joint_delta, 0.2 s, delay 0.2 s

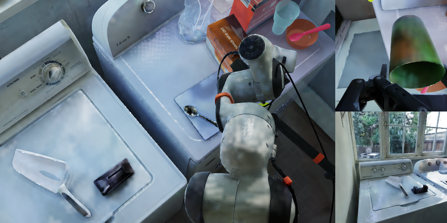R joints -35 37 -25 -93 -17 146 64, 386 -674 133, -13 -50 -86, 97 -25 0, 73. Camera 216 -5 1295, 25 -24 -94, -68 -73 0

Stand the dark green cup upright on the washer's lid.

R505495497495484500521460
